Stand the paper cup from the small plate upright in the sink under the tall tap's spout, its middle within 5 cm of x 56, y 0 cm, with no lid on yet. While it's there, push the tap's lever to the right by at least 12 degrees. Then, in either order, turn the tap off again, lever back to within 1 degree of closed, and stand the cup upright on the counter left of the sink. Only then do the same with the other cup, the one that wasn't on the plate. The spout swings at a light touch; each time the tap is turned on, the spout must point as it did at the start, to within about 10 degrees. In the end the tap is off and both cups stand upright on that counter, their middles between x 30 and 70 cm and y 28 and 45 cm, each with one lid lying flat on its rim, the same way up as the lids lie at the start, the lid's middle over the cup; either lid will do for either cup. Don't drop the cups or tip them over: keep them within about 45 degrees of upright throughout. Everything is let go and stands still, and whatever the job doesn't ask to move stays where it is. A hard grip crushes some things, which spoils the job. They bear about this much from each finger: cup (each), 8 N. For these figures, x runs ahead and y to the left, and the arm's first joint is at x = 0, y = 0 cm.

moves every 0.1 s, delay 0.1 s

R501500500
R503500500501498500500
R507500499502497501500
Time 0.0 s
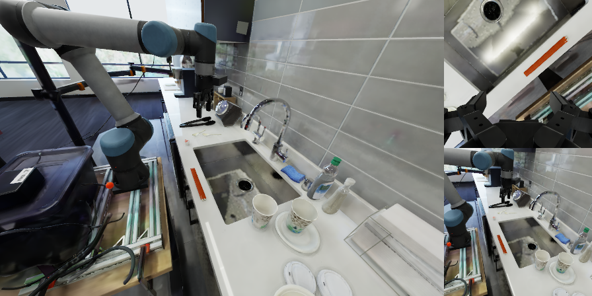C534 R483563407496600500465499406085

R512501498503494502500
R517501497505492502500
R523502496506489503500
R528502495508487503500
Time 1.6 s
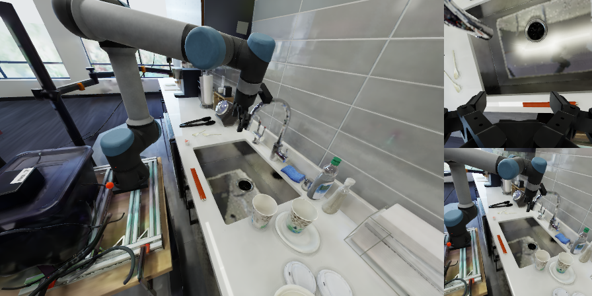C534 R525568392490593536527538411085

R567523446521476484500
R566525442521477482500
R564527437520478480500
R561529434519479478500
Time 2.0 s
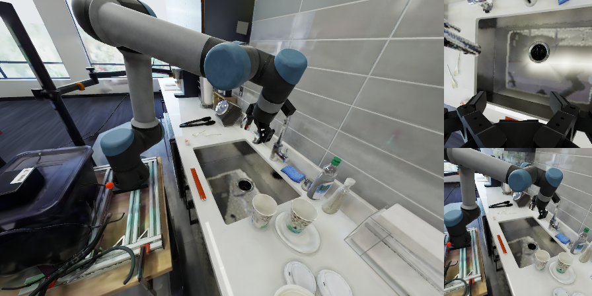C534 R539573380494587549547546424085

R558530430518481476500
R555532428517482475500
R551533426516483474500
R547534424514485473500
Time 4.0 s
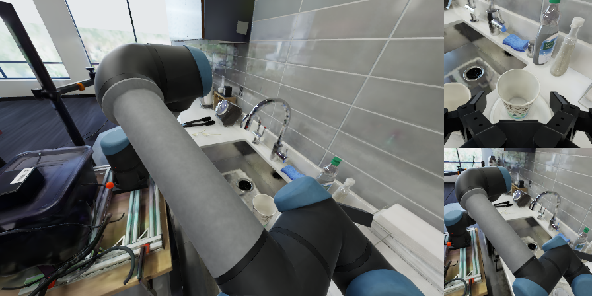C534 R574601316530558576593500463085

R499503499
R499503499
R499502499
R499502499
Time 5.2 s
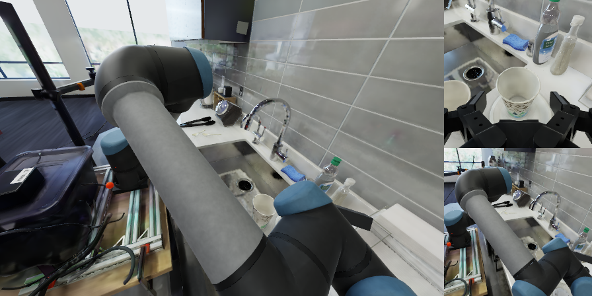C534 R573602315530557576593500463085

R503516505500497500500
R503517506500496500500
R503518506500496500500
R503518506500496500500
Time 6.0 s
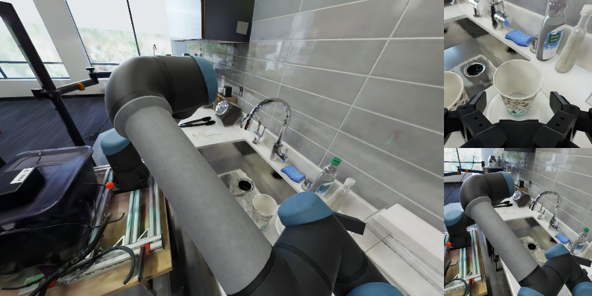C534 R575611317526557578595500468085

R503518507499496500500
R503517508500496500500
R503517509500497500500
R504516511
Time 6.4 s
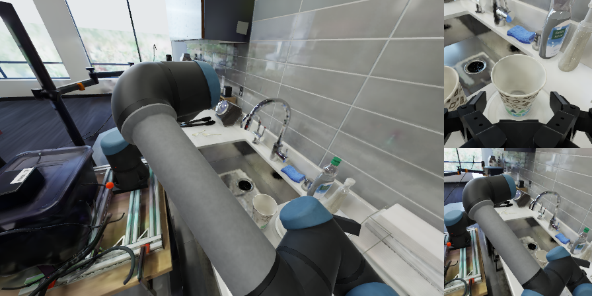C534 R575615319524557578596500471085

R504515513
R504514514500498500500
R504513516
R504512517
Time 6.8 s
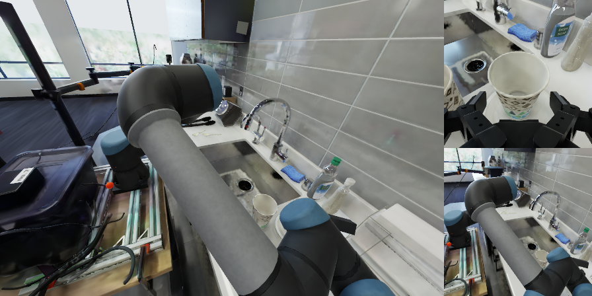C534 R576618322523557579596500472085

R504511518
R504511518
R504511518
R504509515
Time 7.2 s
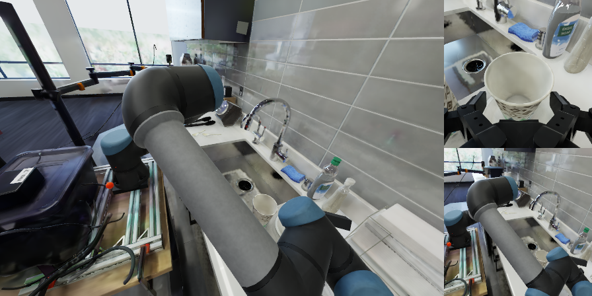C534 R577620325523557579596500473085

R503507512
R502505508500500501492
R501504506500500501492
R500503504500500500492
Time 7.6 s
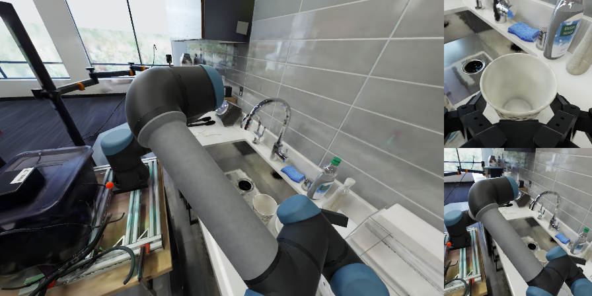C534 R578622327522557579596500473085

R500502503
R499500503
R500497503
R500486502
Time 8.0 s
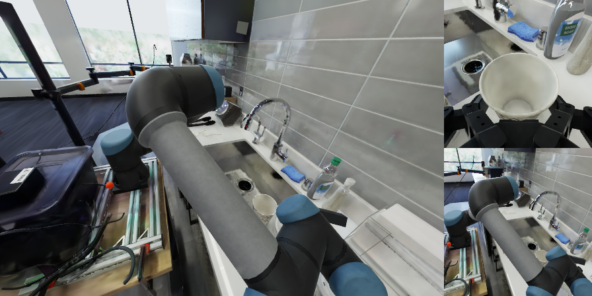C534 R578622328522557579596500473077

R500476501
R498462505
R496452509
R488446524499498500500
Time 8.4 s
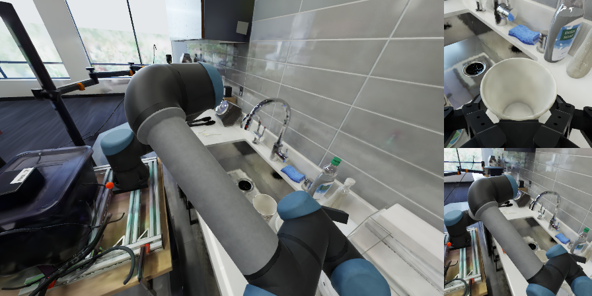C534 R578617329522557579596500473077

R481443538
R474444553500497500500
R469445562500496500500
R475458551500497500500
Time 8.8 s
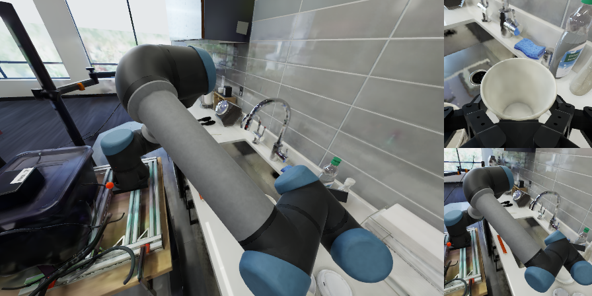C534 R573604338521557579597500475077

R473458554500497500500
R472458556500497500500
R469454562500496500500
R466451567500496500500
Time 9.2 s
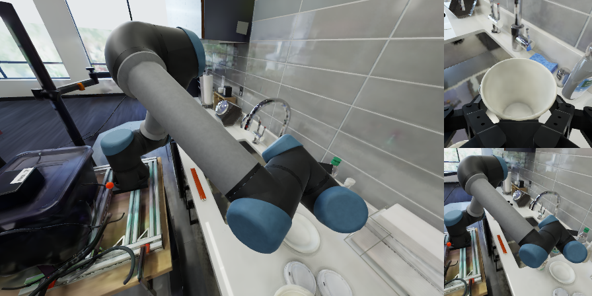C534 R567594351518557580597501477077

R473461553500497500500
R472460555500497500500
R471459557500497499500
R468455563500496499500
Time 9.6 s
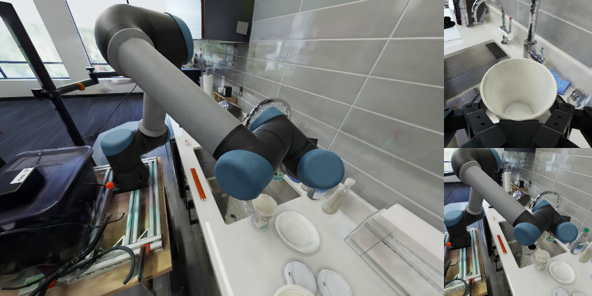C534 R560585365516557580598501480077

R465452568499496499500
R473462553499497500500
R472461554500497500500
R471460556500497500500
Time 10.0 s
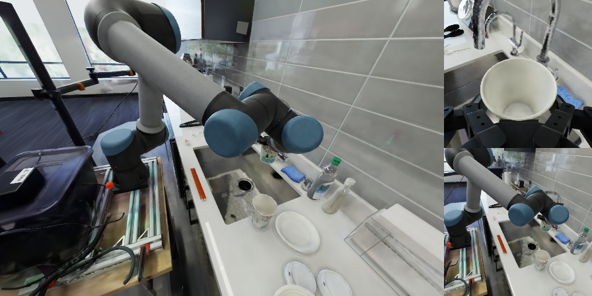C534 R552575380514557581599500483077

R477468544
R483476532
R490485519
R494492510
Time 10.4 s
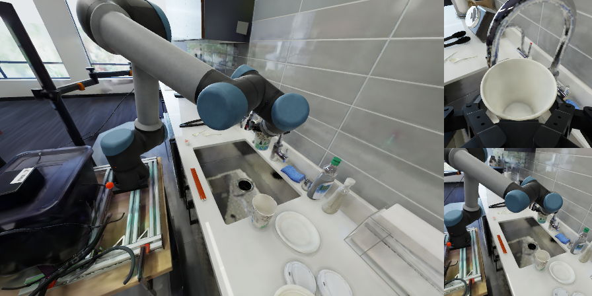C534 R547568389512557581599500485077

R497496504
hold
R501501498
R502502496
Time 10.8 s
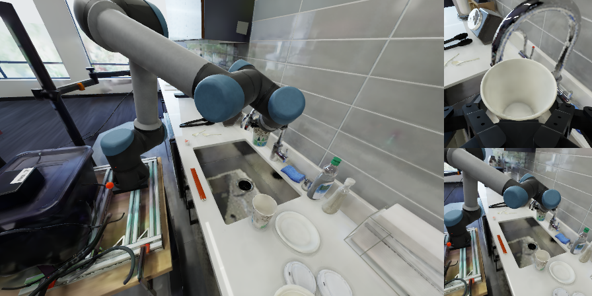C534 R546566391512557581599500485077

R502502496
R502502496
R502502497
R502501498
hold
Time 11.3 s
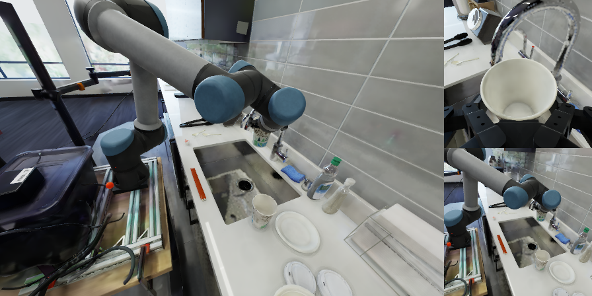C534 R546567391512557581599500485077

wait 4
R500504501
R503515502
R508533504
R511554508500499500500
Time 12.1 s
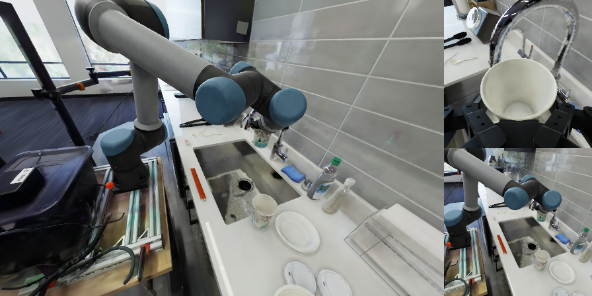C534 R547568390512557581599500485077

R514576513
R513596518500498500500
R510612525
R504624531500497501500
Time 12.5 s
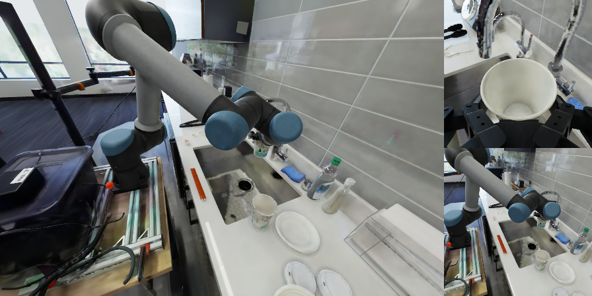C534 R551587393512558581599499486077

R500598527
R493601532
R485604536501498501500
R476612543
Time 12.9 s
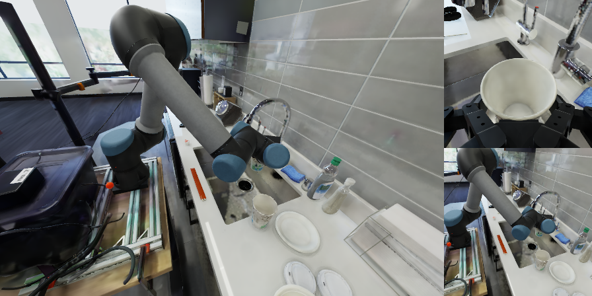C534 R551613400510558581599500488077

R467615548501498500500
R471588539
R465583540
R462575539501498500500
